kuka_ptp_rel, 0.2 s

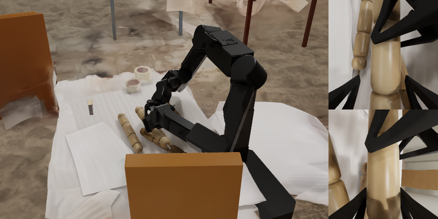R joints -15 25 37 -119 29 45 27, 381 -23 134, 66 59 -46, 52 7 85, 48. L joints 49 -34 -63 103 61 -24 -68, 380 46 142, 7 -50 -86, -99 -14 0, 72. Camera 823 1425 1239, -28 -78 -56, -94 34 0

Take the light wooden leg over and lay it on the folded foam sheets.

R: GRIP(5.9)
L: PTP_REL {A1 0.07, A2 -0.22, A3 -0.75, A4 0.30, A5 0.10, A6 1.45, A7 0.38}
L: GRIP(73.7)
